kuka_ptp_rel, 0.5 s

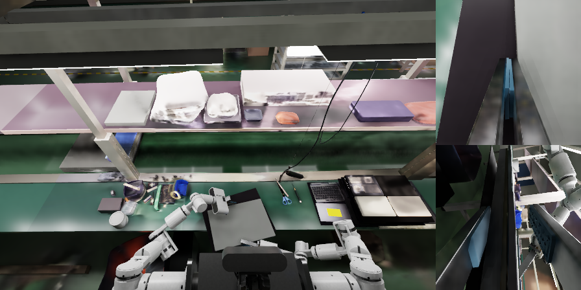R joints -57 64 -18 -80 53 -38 -102, 233 -39 36, 29 96 -7, 9 4 99, 37. L joints -116 -91 143 -83 -42 54 29, 476 -2 26, 17 -73 -66, -98 -22 -1, 0. Camera -42 73 1251, 64 2 -77, 0 -100 -3

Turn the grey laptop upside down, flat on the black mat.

R: PTP_REL {A1 0.91, A2 0.38, A3 -0.18, A4 0.72, A5 -0.13, A6 -0.05, A7 1.24}
R: GRIP(34.6)
L: PTP_REL {A1 0.00, A2 0.00, A3 0.00, A4 0.00, A5 -0.01, A6 0.00, A7 -0.06}
